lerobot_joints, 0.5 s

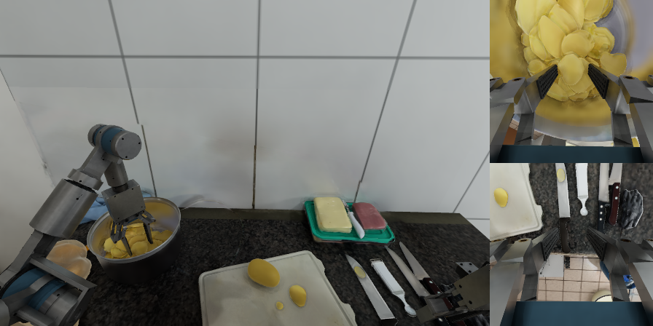R joints 158 -50 -100 -125 95 149 67, 289 -388 140, 26 0 -97, 0 -100 1, 52. L joints -141 -93 115 -80 -23 127 -77, 532 311 75, 0 0 -100, 70 -72 1, 55. Torso joints 62. Base. Camera 43 4 641, 87 -2 -50, -2 -100 0
{"right_j1.pos": 158.2, "right_j2.pos": -50.0, "right_j3.pos": -100.1, "right_j4.pos": -125.4, "right_j5.pos": 94.6, "right_j6.pos": 148.7, "right_j7.pos": 67.0, "right_grip.pos": 56, "left_j1.pos": -141.0, "left_j2.pos": -92.5, "left_j3.pos": 115.1, "left_j4.pos": -80.5, "left_j5.pos": -22.5, "left_j6.pos": 126.7, "left_j7.pos": -76.5, "left_grip.pos": 59, "t1.pos": 62.4, "forward.pos": 0.0, "left.pos": 0.0, "turn_left.pos": 0.0}

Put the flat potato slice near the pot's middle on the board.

{"right_j1.pos": 158.2, "right_j2.pos": -50.0, "right_j3.pos": -100.1, "right_j4.pos": -125.4, "right_j5.pos": 94.6, "right_j6.pos": 148.7, "right_j7.pos": 67.0, "right_grip.pos": 58, "left_j1.pos": -141.2, "left_j2.pos": -92.6, "left_j3.pos": 115.1, "left_j4.pos": -80.5, "left_j5.pos": -22.6, "left_j6.pos": 126.8, "left_j7.pos": -76.5, "left_grip.pos": 31, "t1.pos": 62.4, "forward.pos": 0.0, "left.pos": 0.0, "turn_left.pos": 0.0}
